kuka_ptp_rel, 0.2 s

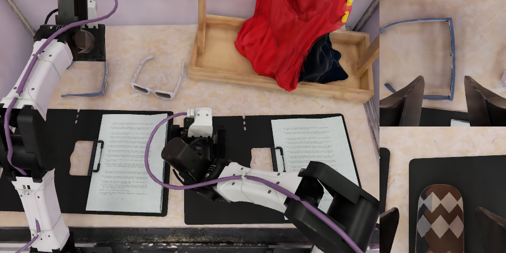R joints 57 105 55 4 50 38, 320 -19 70, 88 -3 -48, -3 -100 0, 87. L joints -4 128 117 -41 -9 -1, 557 291 137, 62 10 -78, 3 -99 -11, 46. Camera 3 -17 841, 41 3 -91, 1 -100 -3

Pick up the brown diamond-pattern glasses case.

R: PTP_REL {A1 0.08, A2 1.00, A3 -0.33, A4 0.86, A5 0.18, A6 0.17}
R: GRIP(87.0)
L: GRIP(46.3)
